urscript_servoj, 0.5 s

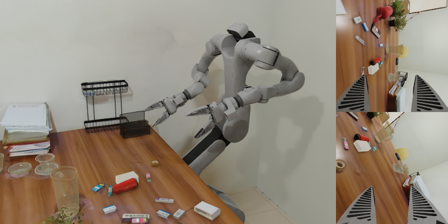R joints -93 -56 -51 -154 -14 -70 -22, 456 -118 210, 91 12 -39, 40 -43 81, 92. L joints 153 -17 -14 -163 -99 20 25, 363 259 293, 93 -1 -37, 37 0 93, 119. Camera 1005 1686 932, -32 -88 -34, -94 34 0
servoj([-1.6215, -0.9726, -0.8939, -2.6901, -0.2453, -1.2170, -0.3883]) # right
rq_move(60) # right
servoj([2.6755, -0.2886, -0.2414, -2.8378, -1.7197, 0.3531, 0.4322]) # left
rq_move(2) # left

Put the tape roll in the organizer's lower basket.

servoj([-1.0822, -1.1001, -1.5506, -2.5072, -0.8813, -1.1794, 0.1017]) # right
rq_move(90) # right
